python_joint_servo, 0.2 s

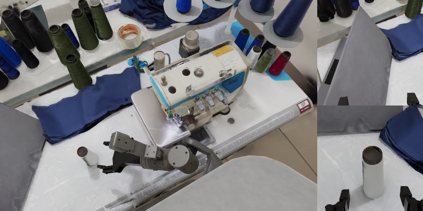R joints -9 8 -35 -106 -7 30 18, 355 113 119, 54 72 -43, 80 -60 0, 64. L joints 25 43 -56 -119 -14 59 -70, 354 438 310, 73 -31 -61, -38 -93 2, 72. Camera 123 49 882, 36 -18 -91, -45 -89 0
right.servo_j([-0.159, 0.139, -0.619, -1.857, -0.116, 0.519, 0.313])
right.gripper.move(0.064)
left.servo_j([0.437, 0.753, -0.983, -2.079, -0.249, 1.037, -1.230])
left.gripper.move(0.072)

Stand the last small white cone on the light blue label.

right.servo_j([-0.140, 0.119, -0.625, -1.830, -0.119, 0.516, 0.306])
